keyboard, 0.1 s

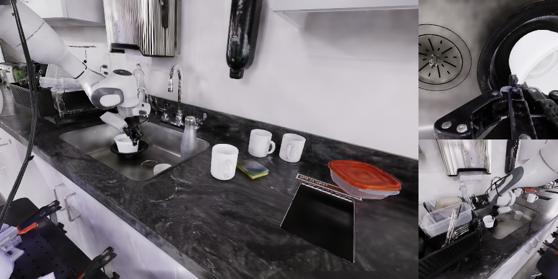R -326 415 898, -1 97 25, -82 -15 55, 3. Camera 490, 3 38 92, 100 -8 0

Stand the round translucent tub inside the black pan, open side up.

> x3
